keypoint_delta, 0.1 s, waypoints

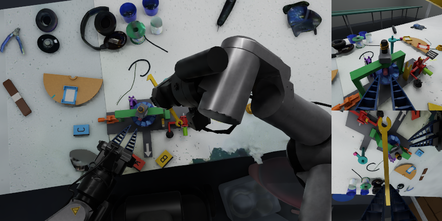R -17 581 157, -40 90 18, -76 -21 -62, 8. L -108 732 59, 43 30 85, 89 1 -45, 19. Camera 859, 0 99 17, 100 0 0

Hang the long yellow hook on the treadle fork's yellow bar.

R500500500493497495505501505 L512474513505483503514503495
